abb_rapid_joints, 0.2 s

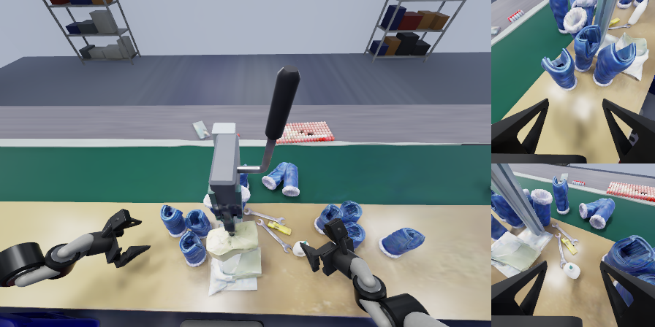R joints -73 74 -117 -85 80 -30 -20, 378 -356 153, 71 42 -57, 49 -87 -4, 88. L joints -40 83 -67 -124 44 10 -12, 381 178 151, 45 -55 -70, -81 -58 -6, 89. Camera 172 -161 739, 65 3 -76, 2 -100 -2
T_ROB_R: MoveAbsJ [-72.7,74.4,-117.0,-85.5,80.1,-30.4,-20.1], vmax, fine, tool0;
T_ROB_R: g_MoveTo 88.3;
T_ROB_L: MoveAbsJ [-40.0,83.5,-67.4,-124.2,43.6,9.6,-12.5], vmax, fine, tool0;
T_ROB_L: g_MoveTo 89.3;

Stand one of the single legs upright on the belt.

T_ROB_R: MoveAbsJ [-67.0,76.2,-114.4,-82.6,76.5,-34.1,-23.9], vmax, fine, tool0;
T_ROB_R: g_MoveTo 90.0;
T_ROB_L: MoveAbsJ [-38.2,83.0,-67.1,-122.9,45.2,6.1,-10.8], vmax, fine, tool0;
